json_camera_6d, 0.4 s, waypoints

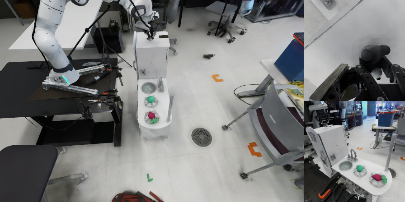R -11 -561 1313, 11 51 85, -83 -42 36, 34. Camera 1137, -1 -60 -80
{"arm": {"position": [-0.011, -0.561, 1.313], "rotation": [-0.542, 0.751, -0.377, -0.833, -0.419, 0.361], "gripper": 0.034}}

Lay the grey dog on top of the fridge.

{"arm": {"position": [-0.011, -0.565, 1.331], "rotation": [-0.538, 0.753, -0.379, -0.836, -0.419, 0.354], "gripper": 0.000}}
